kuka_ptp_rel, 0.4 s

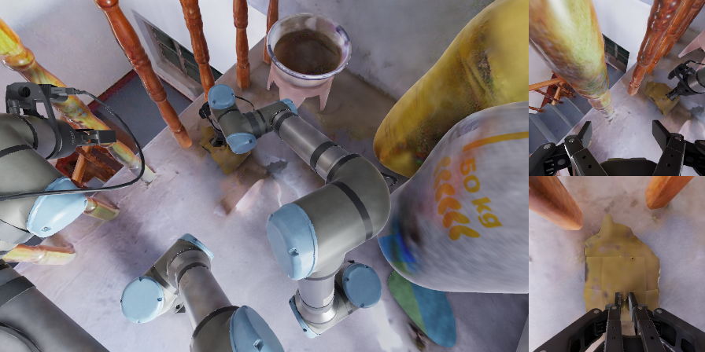R joints 114 -63 94 -125 -88 -14, 534 89 96, 7 5 -100, 62 -79 0, 16. L joints -45 -54 -109 -85 71 40, 378 369 444, 49 0 -87, 1 -100 0, 88. Camera 71 5 992, 33 -6 -94, -6 -100 5

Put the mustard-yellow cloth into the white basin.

R: PTP_REL {A1 -0.15, A2 -0.89, A3 -0.34, A4 1.18, A5 -0.05, A6 -0.08}
R: GRIP(0.4)
